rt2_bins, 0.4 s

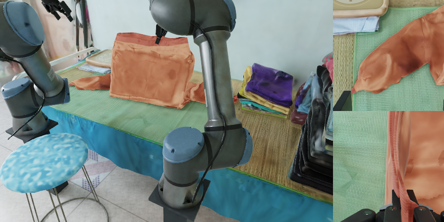R 573 13 318, -32 21 -92, 94 14 -30, 9. L 376 446 423, 49 -1 -87, -2 -100 0, 88. Camera -453 -572 638, 75 39 -54, 46 -89 0

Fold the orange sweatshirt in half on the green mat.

0 144 131 117 128 131 128 255 128 128 128 128 128 128 0
